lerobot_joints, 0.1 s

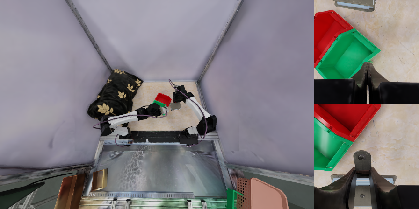R joints 20 79 70 -45 -2 10, 314 -178 191, 52 24 -82, 23 -96 -14, 20. L joints -66 77 60 -18 -5 20, 185 -40 209, 41 -70 -58, -91 -27 -32, 0. Camera -165 -26 972, 49 3 -87, 0 -100 -4
{"right_j1.pos": 19.8, "right_j2.pos": 79.0, "right_j3.pos": 69.8, "right_j4.pos": -45.0, "right_j5.pos": -2.2, "right_j6.pos": 9.6, "right_grip.pos": 23, "left_j1.pos": -66.2, "left_j2.pos": 76.5, "left_j3.pos": 59.7, "left_j4.pos": -18.4, "left_j5.pos": -5.3, "left_j6.pos": 19.8, "left_grip.pos": 0}

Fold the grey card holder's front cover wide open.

{"right_j1.pos": 19.1, "right_j2.pos": 70.3, "right_j3.pos": 64.2, "right_j4.pos": -36.4, "right_j5.pos": 4.1, "right_j6.pos": 21.3, "right_grip.pos": 0, "left_j1.pos": -60.6, "left_j2.pos": 76.4, "left_j3.pos": 62.3, "left_j4.pos": -16.8, "left_j5.pos": 2.4, "left_j6.pos": 8.0, "left_grip.pos": 0}
